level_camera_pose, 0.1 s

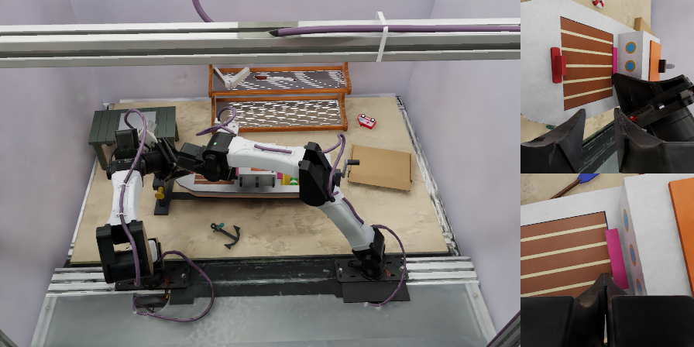R -92 1009 901, 16 58 80, 98 -2 -18, 0. L -205 969 872, 63 45 63, 59 -81 -1, 30. Camera 1172, 0 75 66, 100 0 0
R477752475516558580598498482000 L449742468563545563559419499030

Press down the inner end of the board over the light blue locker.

R477755475515559579598500482000
